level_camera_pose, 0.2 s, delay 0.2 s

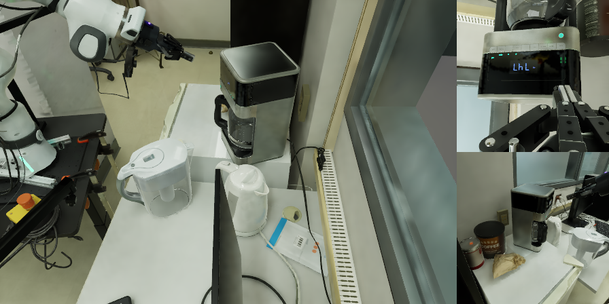R -117 467 871, 83 55 13, -16 1 99, 0. Camera 967, 0 71 70, 100 0 0
R471617468583555513484501599000

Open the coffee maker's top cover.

R474616468584552513485499599000
